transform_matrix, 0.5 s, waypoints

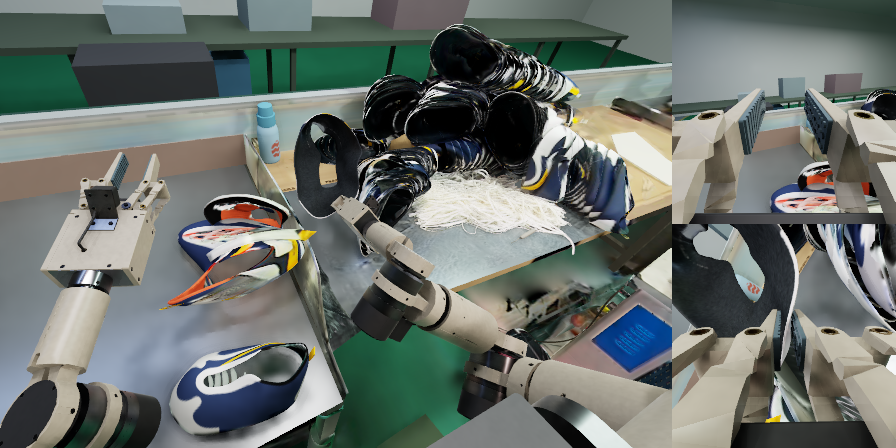R 625 -302 176, 88 -14 -46, -46 -54 -70, 8. L 625 40 353, 94 -31 14, -31 -95 -4, 33. Base. Head -26 45. Camera 164 -25 631, 63 -37 -69, -43 -90 9
right matrix: 0.154 -0.458 0.875 0.625 -0.829 -0.542 -0.138 -0.302 0.538 -0.704 -0.463 0.176; gripper: 0.008
left matrix: -0.150 -0.307 0.940 0.625 0.007 -0.951 -0.309 0.040 0.989 -0.040 0.144 0.353; gripper: 0.033
base: 0.000 0.000 0.000
head: -0.450 0.780

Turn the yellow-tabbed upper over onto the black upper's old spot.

right matrix: 0.318 -0.510 0.799 0.598 -0.699 -0.696 -0.166 -0.315 0.641 -0.506 -0.578 0.114; gripper: 0.000
left matrix: -0.151 -0.306 0.940 0.625 0.007 -0.951 -0.309 0.040 0.988 -0.040 0.146 0.353; gripper: 0.034
head: -0.448 0.778
